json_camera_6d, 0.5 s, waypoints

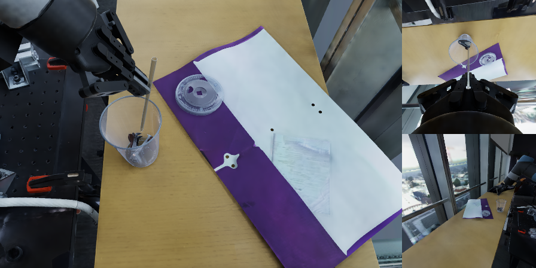R -87 -70 437, 49 41 77, 2 -89 46, 5. Camera 555, 2 -46 -89
{"arm": {"position": [-0.087, -0.070, 0.437], "rotation": [-0.871, 0.211, 0.443, 0.019, -0.888, 0.460], "gripper": 0.005}}

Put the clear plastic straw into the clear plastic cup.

{"arm": {"position": [-0.088, -0.063, 0.452], "rotation": [-0.874, 0.210, 0.439, 0.017, -0.888, 0.459], "gripper": 0.000}}
